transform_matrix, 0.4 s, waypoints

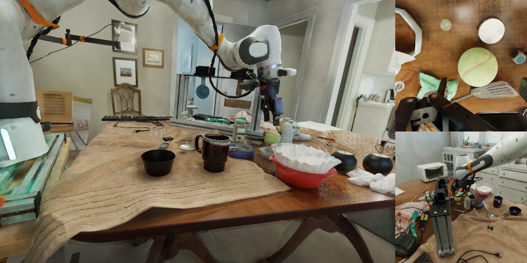R 802 -126 93, 19 -9 -98, 43 90 0, 85. Camera 195 -650 210, 46 86 -22, 89 -46 8
matrix: -0.882 0.433 0.187 0.802 0.423 0.902 -0.089 -0.126 -0.207 0.001 -0.978 0.093; gripper: 0.085

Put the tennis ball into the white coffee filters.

matrix: -0.882 0.432 0.188 0.816 0.423 0.902 -0.089 -0.131 -0.208 0.001 -0.978 0.022
